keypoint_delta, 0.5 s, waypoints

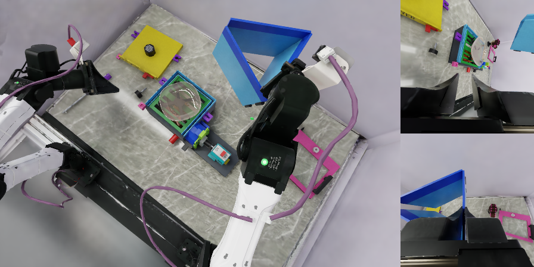R 195 451 259, 43 25 87, 84 24 -49, 5. L -291 666 329, 78 51 35, 61 -73 -30, 35. Camera 883, 0 97 25, 100 0 0

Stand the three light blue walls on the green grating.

R446507476445510511430524521 L517526489510411513554428491
